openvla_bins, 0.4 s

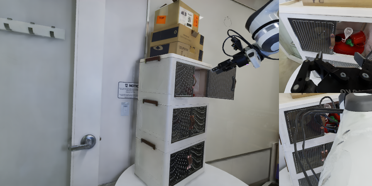R 436 -120 790, -68 39 62, 68 2 73, 87. Camera 628, 5 -100 -4

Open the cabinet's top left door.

90 135 147 132 91 128 255
